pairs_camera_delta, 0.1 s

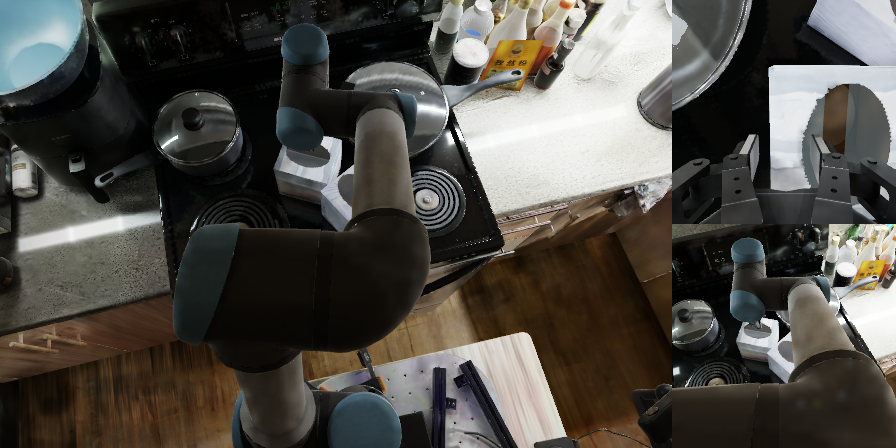R -50 -193 1037, 0 34 94, -29 90 -33, 40. Camera 1038, 0 -35 -94

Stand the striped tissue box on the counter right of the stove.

position x=+1 y=+7 z=+15 rotation rx=-0.2 ry=+0.1 rz=+0.2 grip=-1
